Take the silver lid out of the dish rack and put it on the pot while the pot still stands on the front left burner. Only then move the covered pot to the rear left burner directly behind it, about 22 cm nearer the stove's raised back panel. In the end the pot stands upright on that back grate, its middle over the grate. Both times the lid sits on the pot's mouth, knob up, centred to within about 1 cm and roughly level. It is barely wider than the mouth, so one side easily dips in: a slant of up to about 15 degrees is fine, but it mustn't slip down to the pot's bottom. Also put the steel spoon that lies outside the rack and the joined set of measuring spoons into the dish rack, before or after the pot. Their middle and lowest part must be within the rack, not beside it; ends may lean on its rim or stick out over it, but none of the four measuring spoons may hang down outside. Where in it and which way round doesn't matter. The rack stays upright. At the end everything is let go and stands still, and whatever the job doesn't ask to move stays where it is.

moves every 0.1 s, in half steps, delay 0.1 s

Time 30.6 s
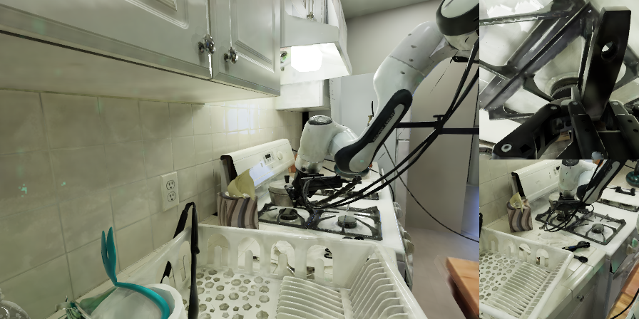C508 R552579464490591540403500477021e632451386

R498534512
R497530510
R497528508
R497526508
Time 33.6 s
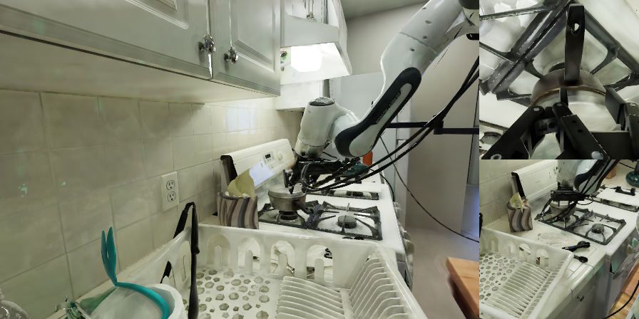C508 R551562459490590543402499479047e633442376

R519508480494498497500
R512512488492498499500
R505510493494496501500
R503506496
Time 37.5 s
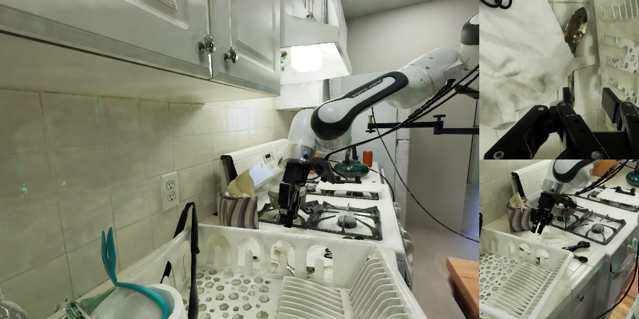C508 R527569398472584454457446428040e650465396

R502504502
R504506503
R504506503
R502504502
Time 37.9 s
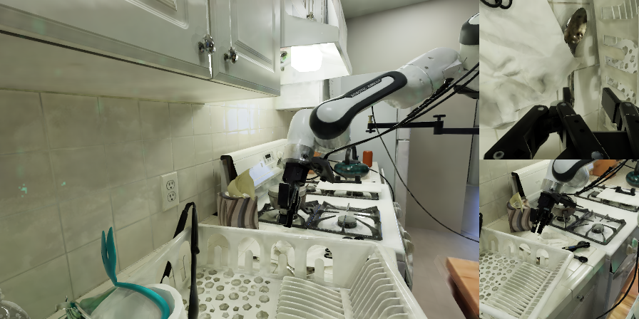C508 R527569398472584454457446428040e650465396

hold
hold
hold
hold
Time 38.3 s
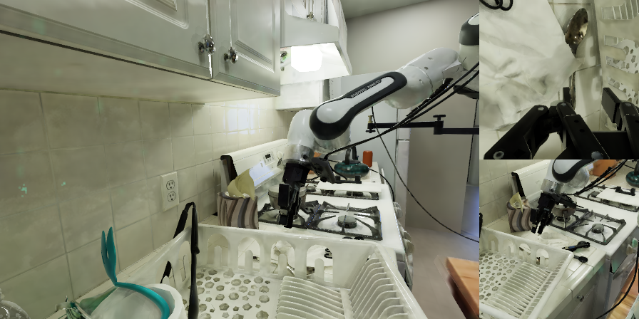C508 R528569398472584454456446428040e650465396

hold
hold
R482522495507500497483
R461544490509500495484
R441562488513500494486
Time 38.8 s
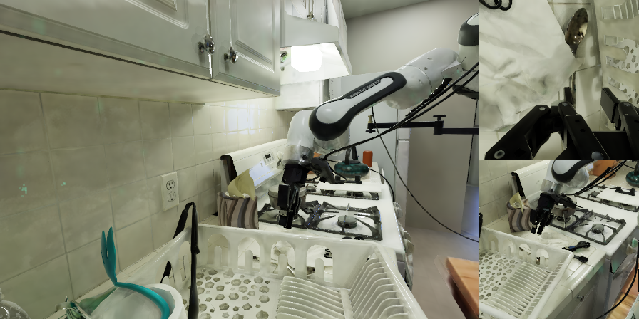C508 R527570398473584454455446429033e648466396

R447554490513498496500
R455556490510498497500
R469554492508500499500
R477556493508502501500
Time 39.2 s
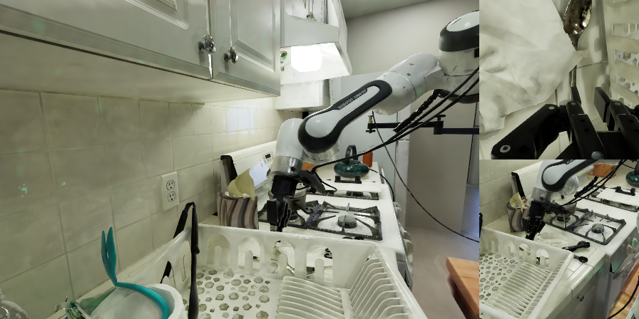C508 R519579395476587457454451426024e638467398

R479552489
R480546487
R480540485
R482534487e480522509
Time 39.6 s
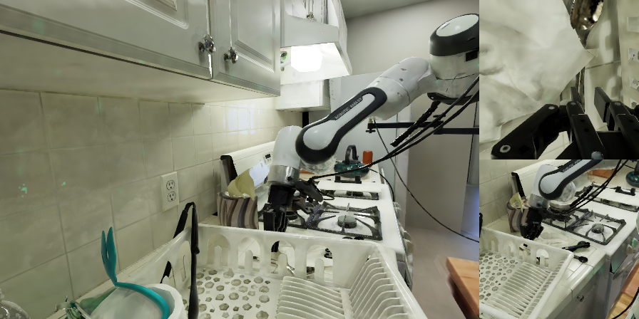C508 R517584394477588459453453425024e634469398

R483530490e485522508
R486528488
R488522488
R488520488
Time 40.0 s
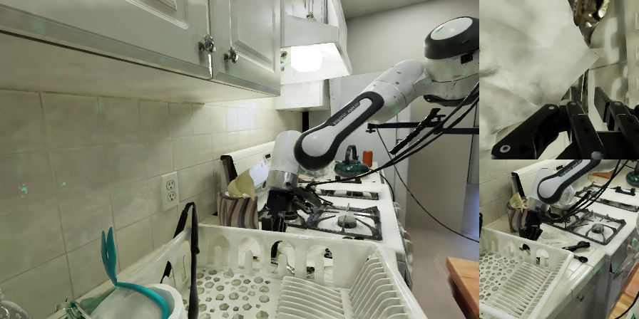C508 R516588393477589460453454425024e631470398

R488520486
R490520486
R490520486
R490518488
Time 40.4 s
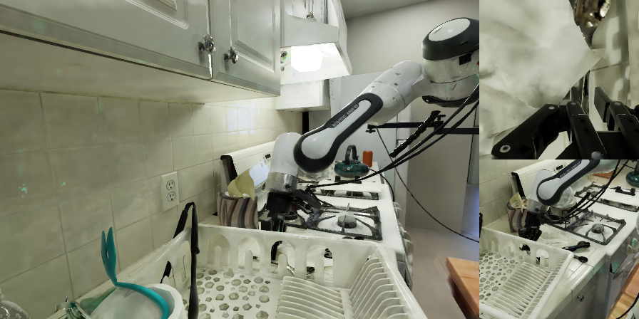C508 R516589392477589460453454425024e630470398

R489514490
R491512491
R491512491
R491512491
R493512491
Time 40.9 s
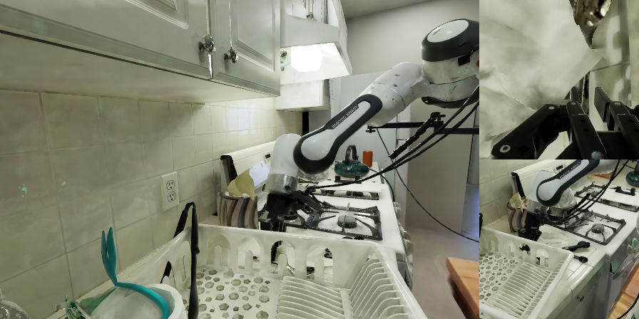C508 R515590392476589460453454425024e630471398

R497512492
R497512492
R499512492
R499512492
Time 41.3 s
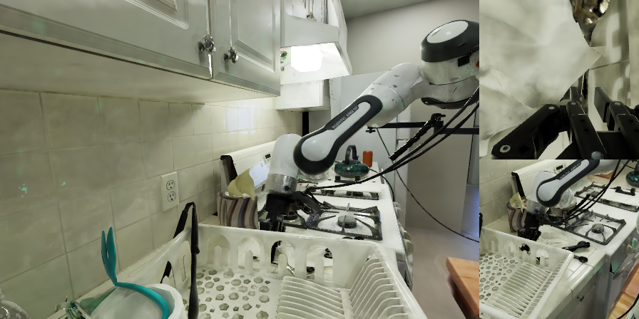C508 R515590392476589460453453425024e630471399

R499512492
R499512492
R499512492
R499512492
R499512492
R499512492
R499512492498498500491
R499512492498498500491
R499512492498498500489
R501508496
R503508496498500500495
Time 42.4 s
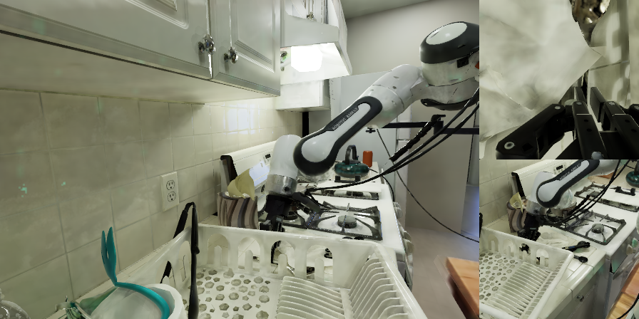C508 R514590391475588460454453425011e630472399

R503508496
R503506496498500500489
R505506497500500500491
R505506497500500500492
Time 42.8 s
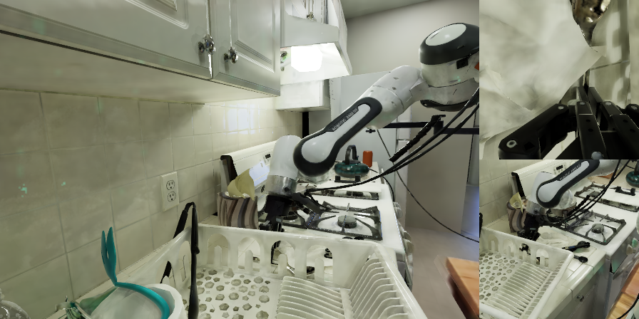C508 R514590391475588460454453425008e630472399

R505506497500500498492
R505506497
R505504497
R505504497
R505504497
R505506497
R505506497
R505504497
R505504497
R505504497
R505504497
R505504497
R505504497
R505504497
R503492496
R503478494
R503454494
R501430492
R517402494502494498492
R538386501504490499492
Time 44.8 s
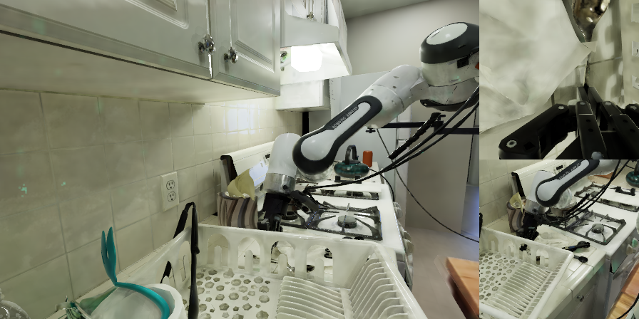C508 R512586390474588459455452425008e632471399

R574374508508482497492
R603370513513476496492e580382433
R622370511517470496492e587372417
R630374508519466495492
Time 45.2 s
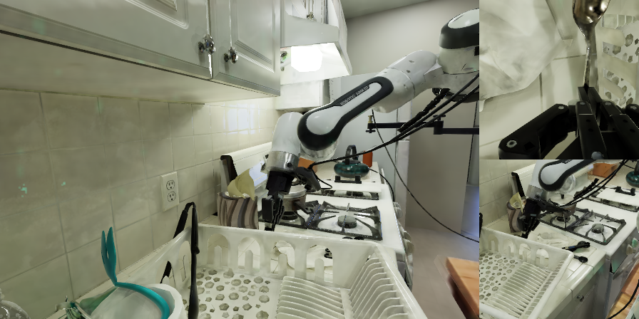C508 R517571393474588460460453421008e639465396

R619388473521462493492
R606404438523460493492
R568442391521462493492
R540476360519466493492
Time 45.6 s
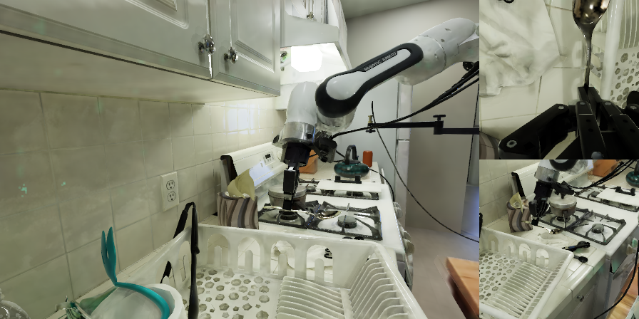C508 R529552390478591465476460411008e651453387

R518502343518468490492
R504510343517472492492e450424424
R495516348519476495492e438426424
R491520353521478495492
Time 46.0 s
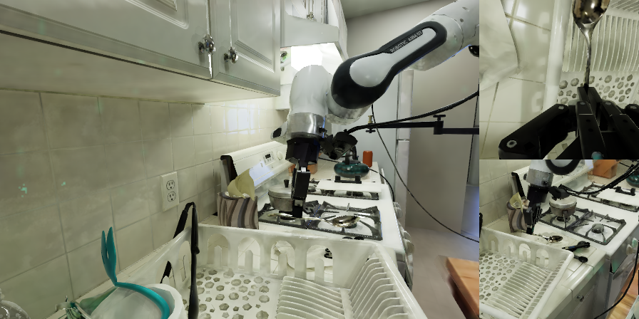C508 R528551365484593466491465407008e648446381

R485546381519482495492
R479570406517486492492
R475592448513494494492
R472604482511498493492
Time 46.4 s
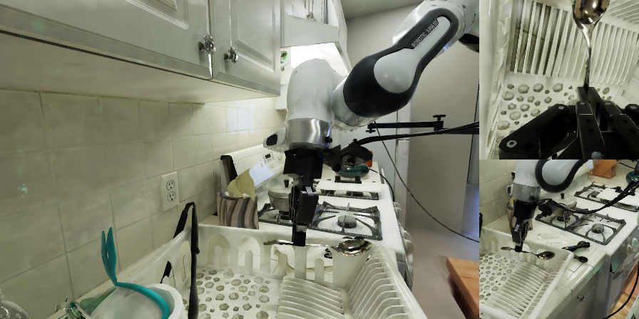C508 R523559346487594469500469405008e636443378

R471606506509502495492
R465602519509502495492
R473576520508502497492
R482554516506500499492e447510490
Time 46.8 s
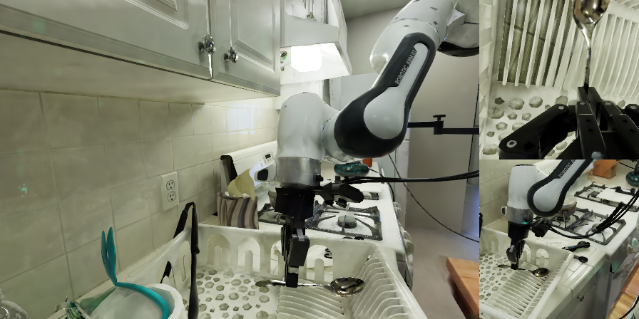C508 R519575346489595471499471404008e622445377

R490530511e469504490
R496518512
R499506510
R499498510
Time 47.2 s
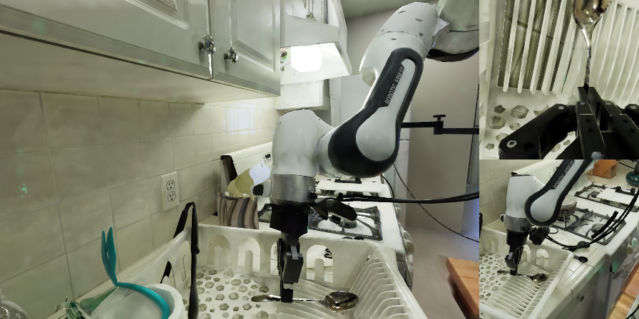C508 R518580346489595472499471404008e617447377

R499496508
R501494508
R501496508
R501496508
R501496508
R503496508
R503496507
R503496507
R505496505
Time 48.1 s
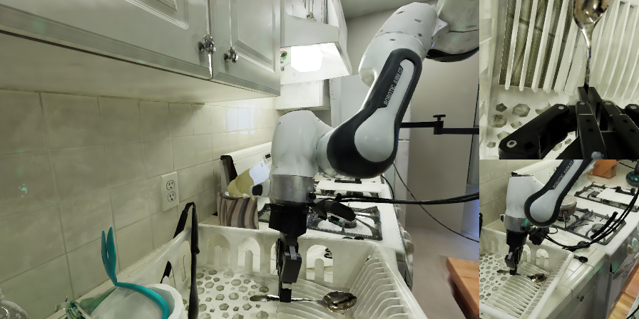C508 R517580346488595472499472404008e616447377

R505498505
R506498503
R506500499
R507502497
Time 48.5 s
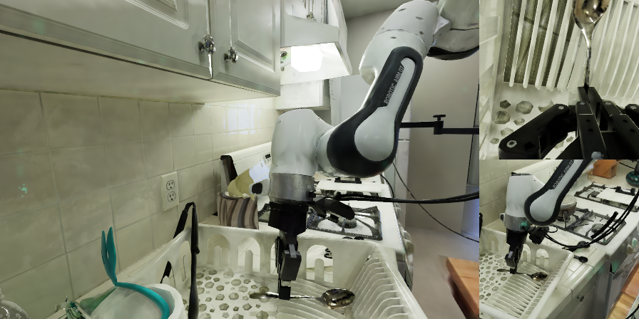C508 R517579347488596473500473404008e616447376

R505502497
R505502497
hold
hold
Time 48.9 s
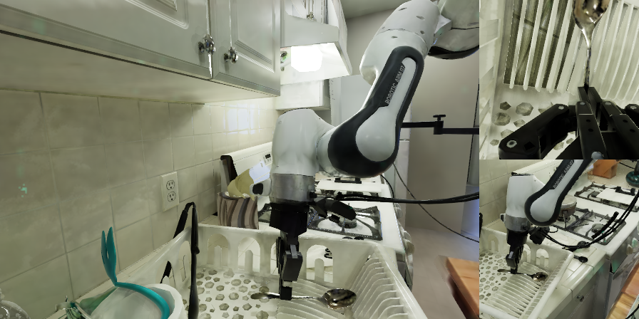C508 R518580347489596473500473404008e616446376

hold
hold
hold
R498498500500500500523
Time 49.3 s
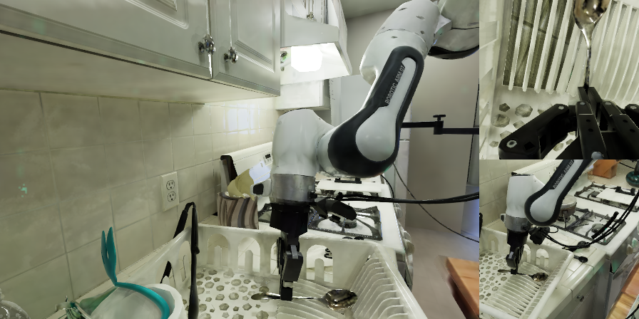C508 R518580347489596473499473404008e616446376

R498498500500500500523
R498498500500500500522
R498498500500500500514
R498498498500500500505
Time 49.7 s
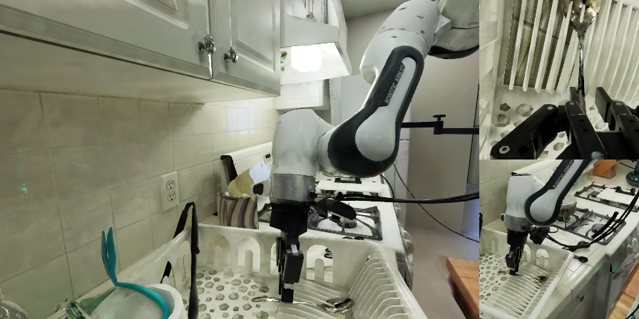C508 R518580347489596473499473404031e616446376

hold
hold
R504470503
R507442505
R516392512
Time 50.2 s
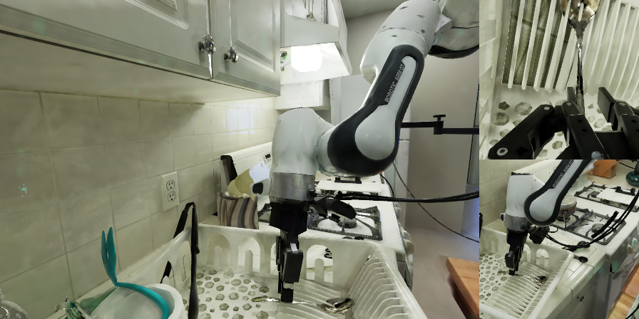C508 R517577346488595472499472404031e619444375

R531360523
R565366552510490497500
R596388576517480496500e634444442
R625438601523470497500e635464459
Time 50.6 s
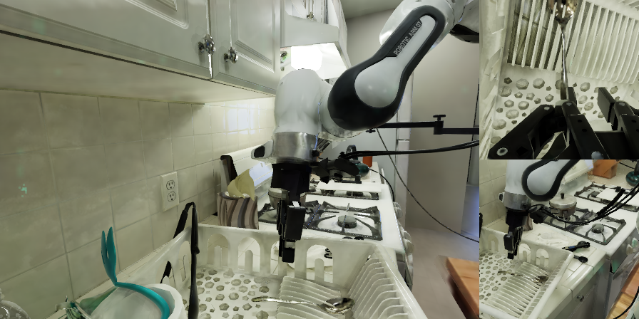C508 R520559349488596473502473404031e630439371

R637472615524466499500
R640492621526462502500
R636494620526458504500
R631488618523456507500
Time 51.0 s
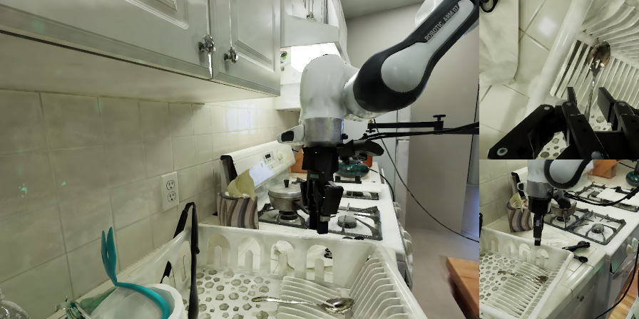C508 R544557368496599486521487403031e650434365

R623480617523456509500
R609490625516464512509
R596500631514474512509
R573512626508484511517
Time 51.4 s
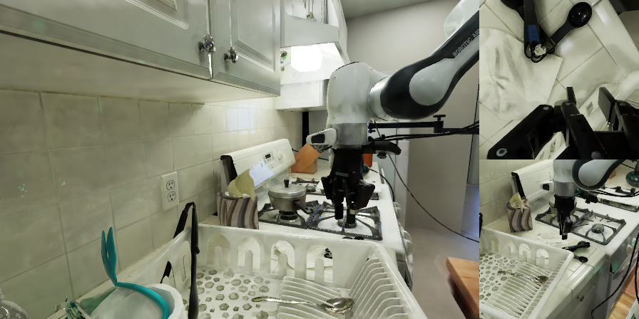C508 R562559383499600494538495408037e663436363

R553522621505492511509
R528518599505496511512
R510510586505498511500
R493498562507498509500
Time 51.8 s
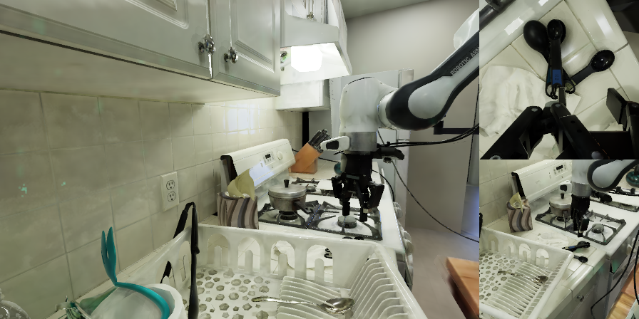C508 R574565398498600494542496409054e670439364

R483490546507498509500
R481486536507498507500
R481484534507498507500
R483484532507500507500
